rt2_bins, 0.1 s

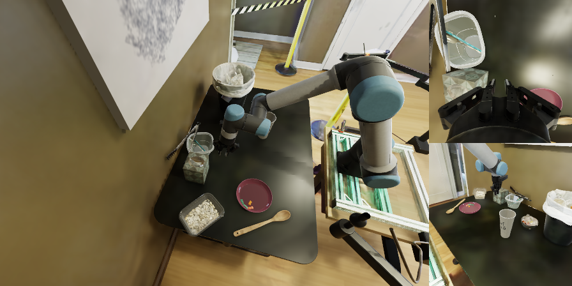R 662 174 155, 12 5 -99, -96 -23 -13, 24. Camera 515 747 985, 20 -59 -79, -95 -32 -1

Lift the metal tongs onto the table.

0 147 125 129 127 131 126 183
